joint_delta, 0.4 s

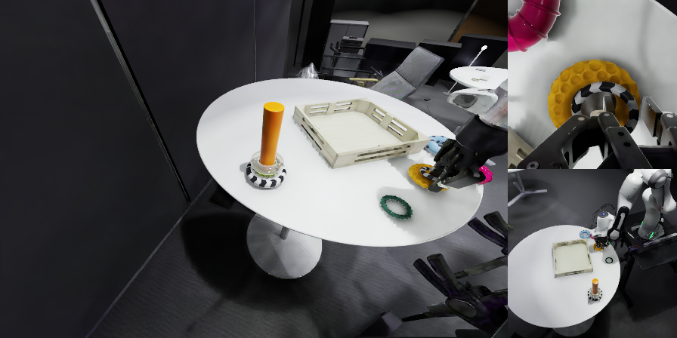R joints 18 20 -15 -150 35 167 -69, 405 -26 21, -1 3 -100, -64 77 3, 34. Camera 344 496 350, 62 -30 -72, -42 -91 1

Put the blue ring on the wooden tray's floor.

R534463457482461480531504
